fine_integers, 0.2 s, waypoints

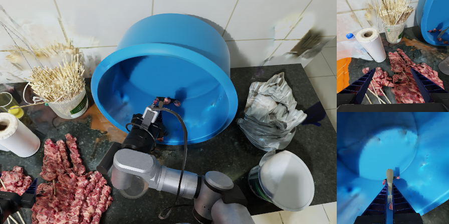R 539 -121 182, 83 -48 -30, -51 -86 -5, 12. L 343 331 196, 80 -19 -58, -25 -97 -2, 103. Camera 152 -9 959, 43 -17 -89, -15 -98 12
53913,-12112,18185,22320,-6593,16623,1218,34299,33061,19593,26860,-3550,13974,10340

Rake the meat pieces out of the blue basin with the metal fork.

52954,-11767,18385,22385,-6624,16574,0,34299,33061,19593,26860,-3550,13974,10340
